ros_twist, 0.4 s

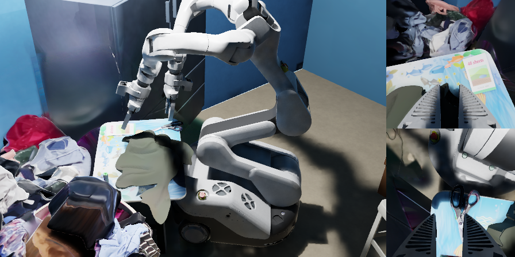R 363 -81 57, 14 6 -99, -38 92 0, 63. L 530 124 122, 40 1 -92, 1 -100 -1, 42. Base. Camera -23 1771 1263, 12 -82 -56, -99 -14 0

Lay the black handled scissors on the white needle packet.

right_twist: {linear: {x: 0.006, y: 0.042, z: 0.000}, angular: {x: 0.00, y: -0.01, z: 0.01}}
right_gripper: {position: 0.064}
left_twist: {linear: {x: -0.030, y: 0.085, z: 0.044}, angular: {x: 0.00, y: -0.03, z: -0.11}}
left_gripper: {position: 0.042}
cmd_vel: {linear: {x: 0.000, y: 0.000}, angular: {z: 0.001}}
